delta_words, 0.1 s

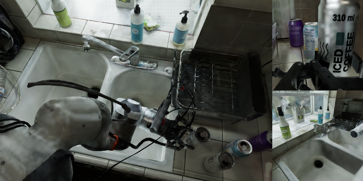R 227 737 170, 91 5 -40, -41 1 -91, 58. Camera 828, 0 88 47, 100 0 0

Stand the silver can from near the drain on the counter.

R right 9 down 17 tipnear 1 ccw 1 tipright 1 close 1
